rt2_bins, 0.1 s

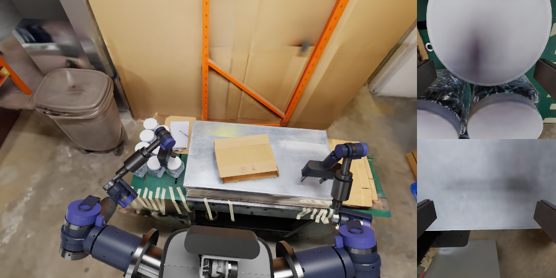R 418 -484 240, 0 -1 -100, -2 -100 1, 90. L 521 301 117, 0 0 -100, -100 8 0, 90. Camera -89 31 1360, 53 3 -85, 9 -100 2

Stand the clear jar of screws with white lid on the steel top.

0 128 128 128 128 128 128 1 128 128 127 128 128 128 3
